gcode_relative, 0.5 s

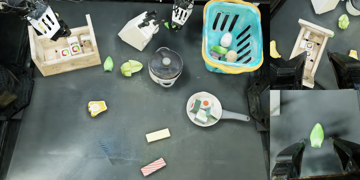R 307 -120 19, 3 22 -97, 95 -31 -4, 53. L 140 235 202, 32 -38 -87, -75 -66 1, 45. Camera -298 15 826, 37 0 -93, 4 -100 2

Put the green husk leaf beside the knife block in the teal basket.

T1 G91 G1 X0.0 Y0.1 Z-0.6 A0.0 B0.0 C0.0 S54.4
T2 G91 G1 X0.0 Y0.0 Z0.0 A0.0 B0.0 C0.0 S46.0
